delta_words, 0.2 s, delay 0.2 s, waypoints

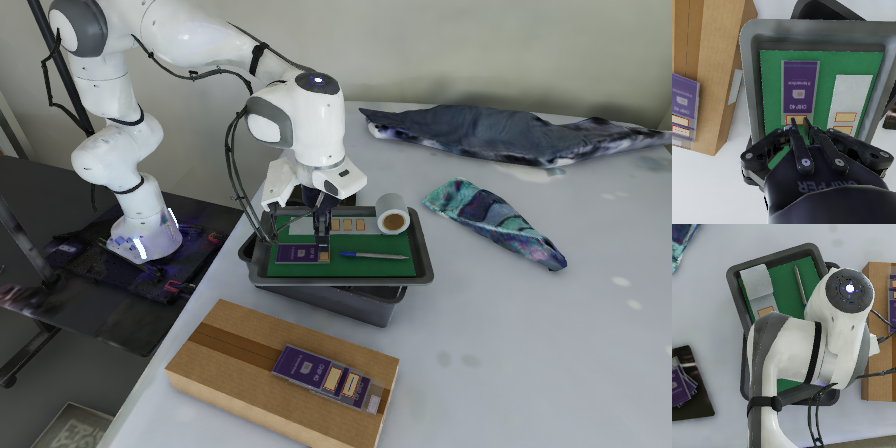R -24 559 612, 0 100 1, 0 -1 100, 16. Camera 714, 0 64 77, 100 0 0

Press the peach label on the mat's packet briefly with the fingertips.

R right 1 down 11 near 3 tipaway 0 open 1
